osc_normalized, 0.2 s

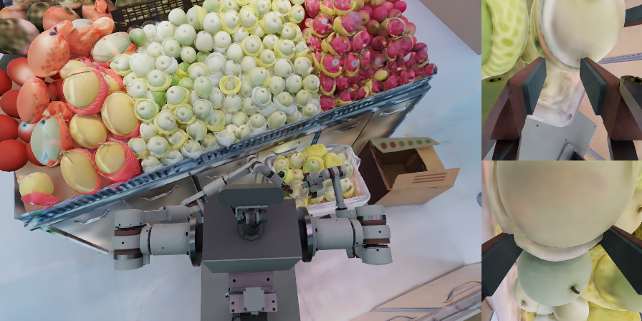R 365 -320 792, 20 5 -98, 95 23 21, 71. L 351 -217 805, -18 -60 -78, -66 -51 55, 35. Camera -199 24 2222, 46 0 -89, -3 -100 -2

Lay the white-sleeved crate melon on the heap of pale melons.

[0.000, 0.002, 0.004, 0.000, 0.000, 0.000, -0.84, 0.014, 0.002, 0.010, 0.000, 0.000, 0.000, 0.14]
